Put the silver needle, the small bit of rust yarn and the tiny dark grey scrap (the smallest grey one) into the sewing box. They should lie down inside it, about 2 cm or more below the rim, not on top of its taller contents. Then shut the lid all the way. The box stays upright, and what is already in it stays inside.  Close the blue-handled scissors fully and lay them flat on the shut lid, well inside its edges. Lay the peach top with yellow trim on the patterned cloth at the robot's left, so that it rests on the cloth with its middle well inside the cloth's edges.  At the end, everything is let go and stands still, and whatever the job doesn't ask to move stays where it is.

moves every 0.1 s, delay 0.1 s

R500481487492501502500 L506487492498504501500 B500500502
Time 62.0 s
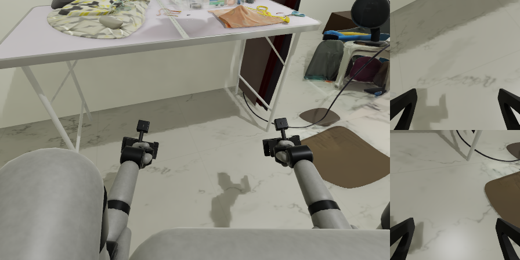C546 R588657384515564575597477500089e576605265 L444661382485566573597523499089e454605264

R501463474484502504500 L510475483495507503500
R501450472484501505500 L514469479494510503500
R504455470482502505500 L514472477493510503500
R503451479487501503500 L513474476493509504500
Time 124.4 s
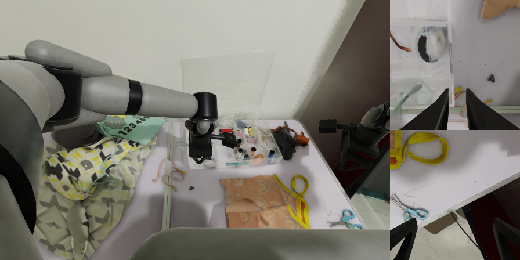C546 R613622336499600500549501587083e620528260 L505637344500600501507501400019e451539302

L488510475498489501500
L487516475497493501500
L489513478499494501500
L490511481499496501500
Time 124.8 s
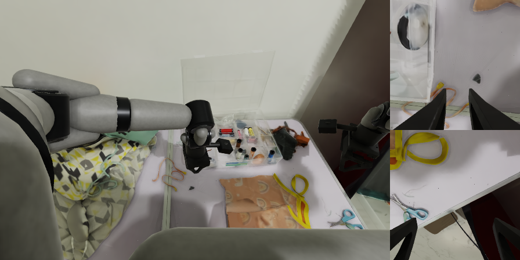C546 R613622336499600500549501587083e620528260 L502641335501600502522501403024e444547299

L493512486
L494511490
L495511491
L496510491
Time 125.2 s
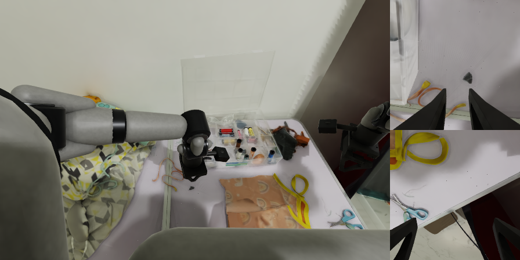C546 R613622336499600500549501587083e620528260 L500645332501600501524501403024e442551297

L496509492
L495507493e500498499
L496507495e501497500
L497506497
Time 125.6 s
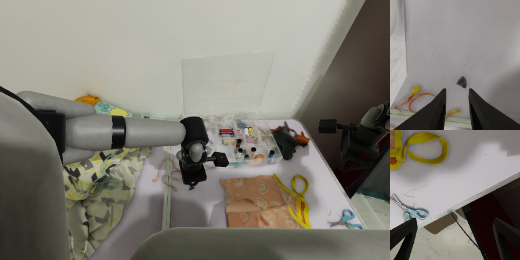C546 R613622336499600500549501587083e620528260 L499649329501600500524500403024e442553297

L497506499
L499505497
L499504496
L499502496
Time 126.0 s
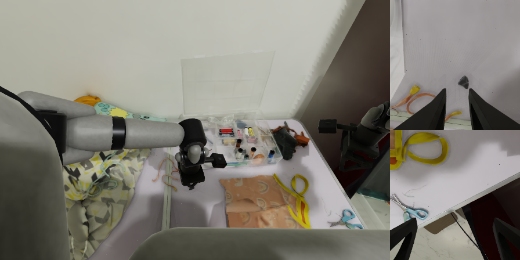C546 R613622336499600500549501587083e620528260 L499650330501600501525500403024e442553297

L498501497
L498501497
L498501497
hold
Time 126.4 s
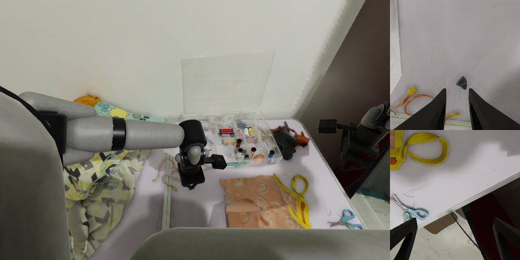C546 R613622336499600500549501587083e620528260 L499650329501600500524500403024e442553297

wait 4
L502503499499497500500
L503505498499495500500
L503507496499493500500
L503503498499495500500
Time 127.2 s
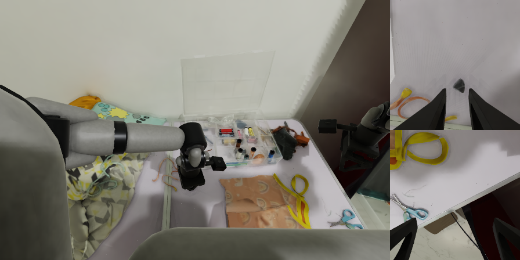C546 R613622336499600500549501587083e620528260 L499653328500600500528500404024e442555296

L501503499
L499503500
L499503501
L501504500
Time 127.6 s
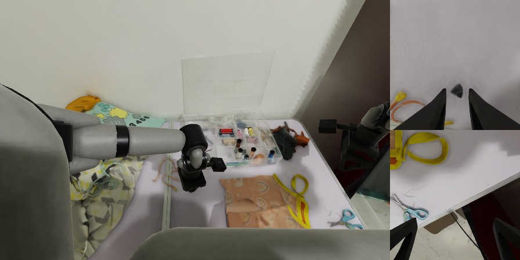C546 R613622336499600500549501587083e620528260 L499654328500600500531500405024e443558296

L501502501500500500493
L502501500500500500493
hold
L502500499
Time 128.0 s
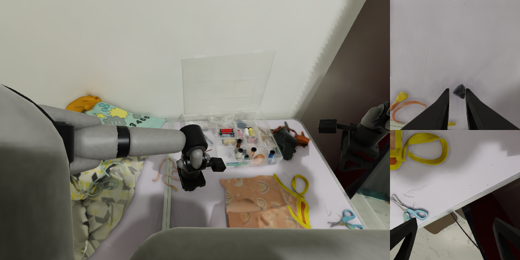C546 R613622336499600500549501587083e620528260 L499655328500600500531500405017e443558296

L502500498
L502500499
L502501498
L502500498
L502500498
L502501498
L502501498
L502501498
L502501498
L502500498
L502500498499500499492
L501501498499500499492
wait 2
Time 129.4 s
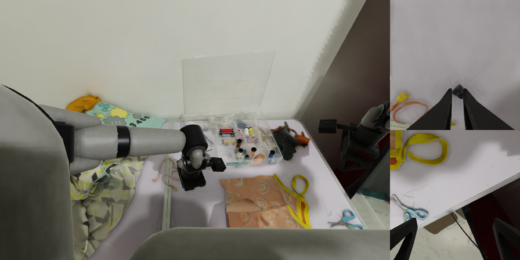C546 R613622336499600500549501587083e620528260 L499655328500600501531501405012e443558296

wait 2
L501494499
L501488499
L500476500
L498465502
L496474506
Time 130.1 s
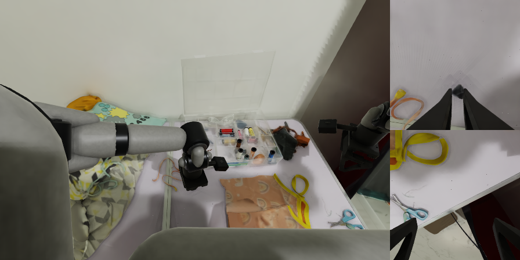C546 R613622336499600500549501587083e620528260 L501650327501600499530499405012e442557296

L496489504
L496498500
L496499499
L496499499
L496498499
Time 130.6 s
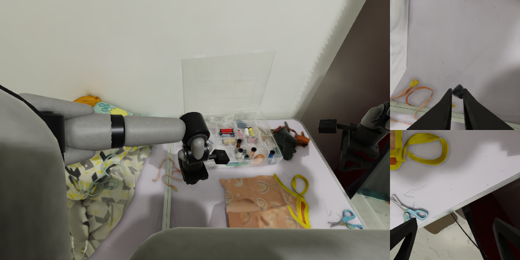C546 R613622336499600500549501587083e620528260 L500645329501600500530500405012e441554296

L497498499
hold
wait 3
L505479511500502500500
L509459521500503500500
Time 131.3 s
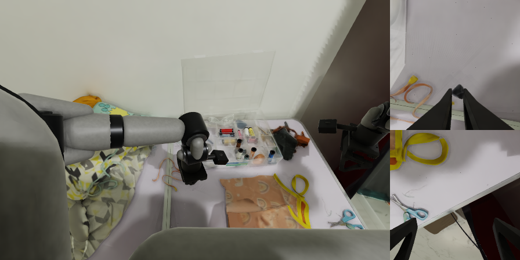C546 R613622336499600500549501587083e620528260 L499644328500600498530498405012e442551297

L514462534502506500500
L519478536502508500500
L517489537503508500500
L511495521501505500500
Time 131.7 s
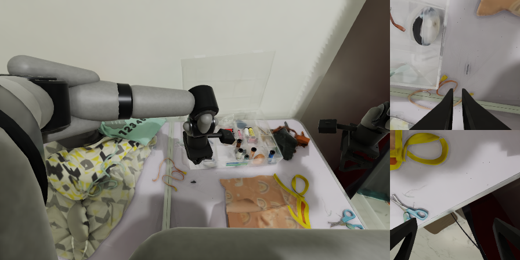C546 R613622336499600500549501587083e620528260 L504633340500600499524499403009e447542301

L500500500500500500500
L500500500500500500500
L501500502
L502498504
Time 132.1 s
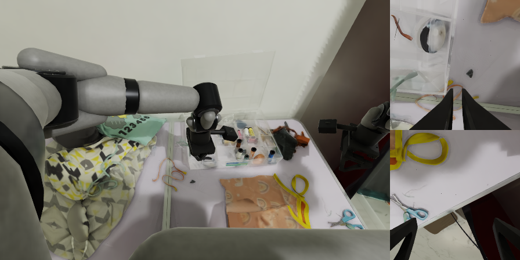C546 R613622336499600500549501587083e620528260 L505632342500600499522499402009e449541302

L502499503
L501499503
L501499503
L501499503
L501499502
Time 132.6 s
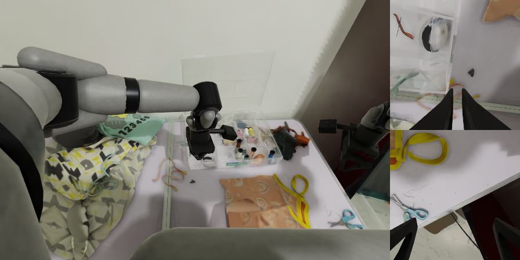C546 R613622336499600500549501587083e620528260 L505632343500600499522499402009e450540302

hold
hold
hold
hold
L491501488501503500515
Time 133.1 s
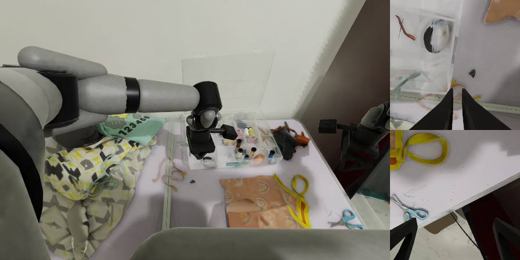C546 R613622336499600500549501587083e620528260 L506632343500600500522500402009e448540301

L483502476501505500515
L481502477501504500508
L487510490
L495517497
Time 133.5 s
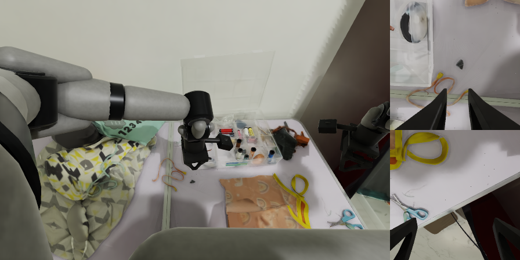C546 R613622336499600500549501587083e620528260 L501634336500600500516500401023e444539299

L498517496
L498517496
L501513501
L501512501
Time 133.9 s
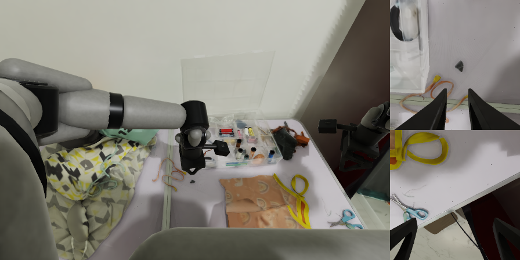C546 R613622336499600500549501587083e620528260 L500640335501600500516500401023e444543299

L501510499
L500509499
L500507499
L500507499
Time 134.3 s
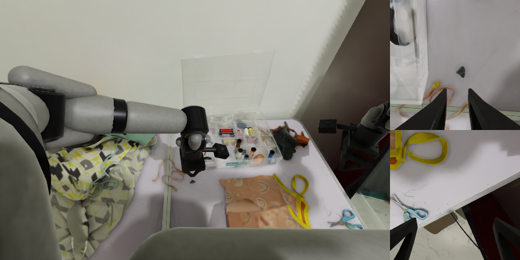C546 R613622336499600500549501587083e620528260 L500644335501600500516500401023e444545299

L501508500
L500508500
L500504499
hold
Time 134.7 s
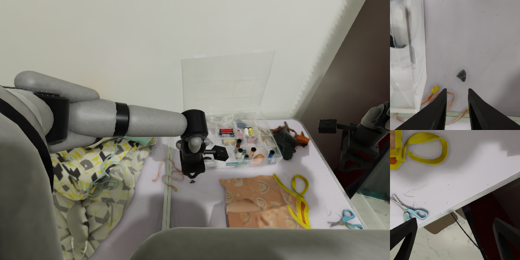C546 R613622336499600500549501587083e620528260 L500646335501600500516500401023e445547299

hold
hold
L501505499
L502511497
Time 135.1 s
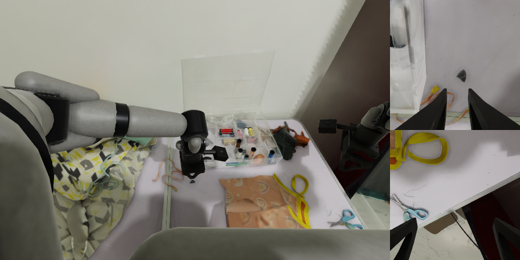C546 R613622336499600500549501587083e620528260 L500646335501600501516500401023e445547299

L502513497
L502512497
L502508498
L501506499
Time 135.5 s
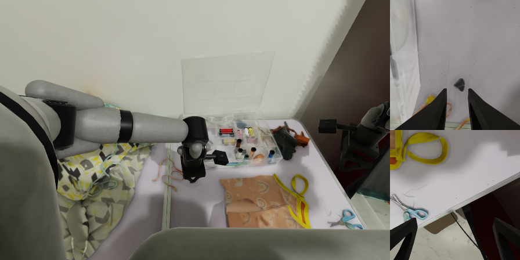C546 R613622336499600500549501587083e620528260 L501651334501600500516500401023e446550299

L501506499
L500506499
L500506499
L500505500
